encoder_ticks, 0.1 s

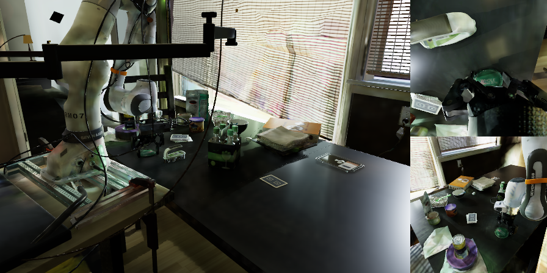R joints 2 30 6 -161 -5 194 -55, 326 79 3, 3 8 -100, -93 38 0, 82. Camera -488 -931 545, 73 60 -33, 64 -77 1
2075,2391,2117,212,1997,4257,1426,82

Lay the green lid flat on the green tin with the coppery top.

2080,2388,2115,209,2000,4257,1430,42
